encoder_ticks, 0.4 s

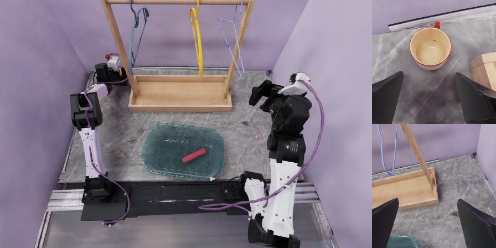R joints -13 40 64 -31 -6 13, 253 -331 393, 99 -10 -11, -13 -97 -22, 87. L joints 6 143 106 10 16 8, 663 328 47, 88 -19 -43, -21 -98 0, 79. Camera -195 -33 940, 51 -2 -86, -3 -100 1
1900,2506,2780,1697,1976,2195,87,2112,3673,3257,2159,2228,2134,79

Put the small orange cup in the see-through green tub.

1900,2506,2780,1697,1976,2195,87,2116,3754,3379,2130,2279,2152,79
